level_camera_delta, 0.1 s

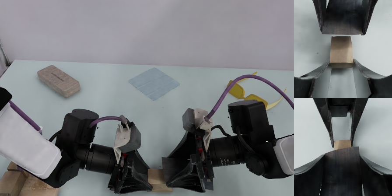R 61 494 316, -95 30 4, 5 4 100, 61. L 8 532 317, 96 28 -2, 0 -7 -100, 38. Camera 565, 1 67 75, 100 -1 0

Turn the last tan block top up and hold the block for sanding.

R496509501500501499482 L504497504507504495462
